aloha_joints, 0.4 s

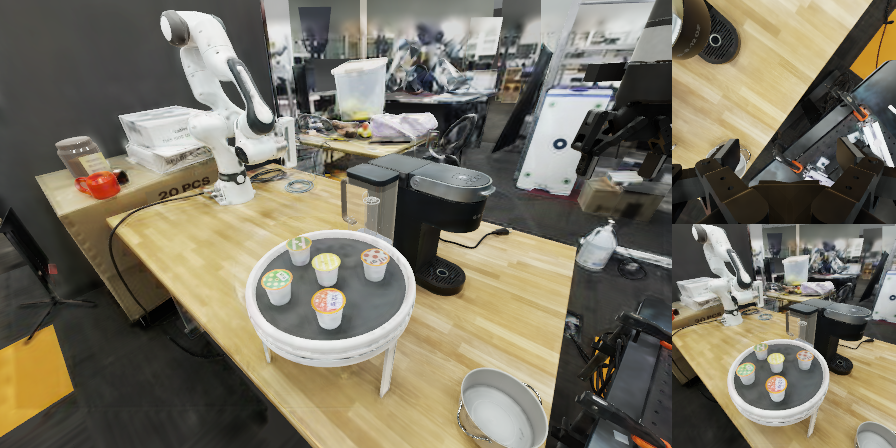R joints -205 -117 117 -88 -91 19, 321 -2 366, -2 0 -100, -68 -73 2, 85. Camera 278 600 533, 68 -53 -51, -63 -78 -4
[-3.571, -2.045, 2.035, -1.537, -1.580, 0.325, 1.00]

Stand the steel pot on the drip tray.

[-3.487, -1.915, 2.216, -1.733, -1.387, 0.510, 1.00]
